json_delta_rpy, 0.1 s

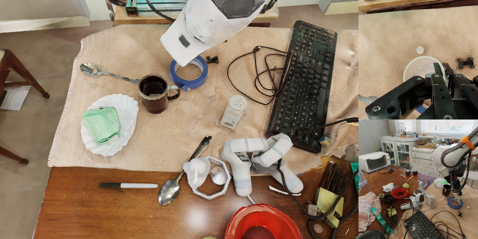R 377 -20 138, -60 -8 -80, 2 99 -11, 9. Camera 816 -60 556, -46 0 -89, 1 100 0

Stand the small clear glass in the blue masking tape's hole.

{"arm": {"position": {"x": 1.2, "y": 2.2, "z": -2.1}, "rotation": {"roll": -0.3, "pitch": 0.5, "yaw": -0.1}, "grip": 0.01}}
